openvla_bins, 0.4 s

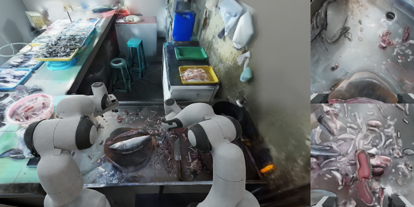R 140 146 1182, 15 55 82, 27 -82 50, 53. L -365 74 1078, -3 68 73, 79 -44 44, 75. Camera 1129, 1 -68 -73

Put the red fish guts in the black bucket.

110 145 148 129 138 88 172 128 128 128 128 128 128 249
